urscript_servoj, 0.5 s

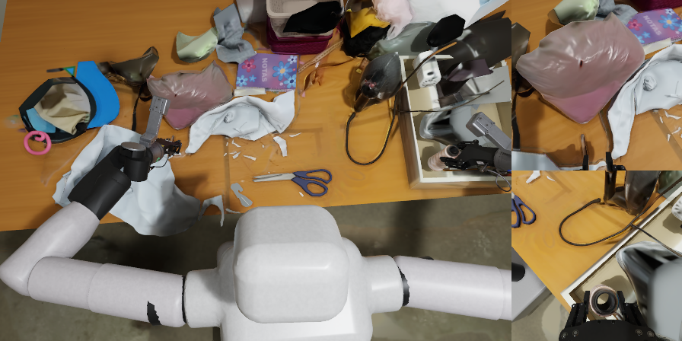R joints 42 110 -69 -89 58 4 56, 328 -500 160, 41 40 -82, 70 -72 0, 40. L joints -69 76 92 -108 -91 36 16, 461 295 75, 51 -18 -84, -36 -93 -2, 25. Camera 5 54 1155, 30 -1 -95, -7 -100 -2
servoj([0.7290, 1.9154, -1.1969, -1.5530, 1.0184, 0.0705, 0.9759]) # right
rq_move(110) # right
servoj([-1.1982, 1.3218, 1.5993, -1.8918, -1.5896, 0.6307, 0.2757]) # left
rq_move(163) # left

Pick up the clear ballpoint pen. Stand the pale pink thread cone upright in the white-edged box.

servoj([0.6995, 1.8372, -1.2862, -1.5101, 1.0112, -0.0079, 0.8883]) # right
rq_move(255) # right
servoj([-1.1710, 1.2950, 1.5968, -1.8440, -1.7088, 0.5934, 0.3929]) # left
rq_move(159) # left
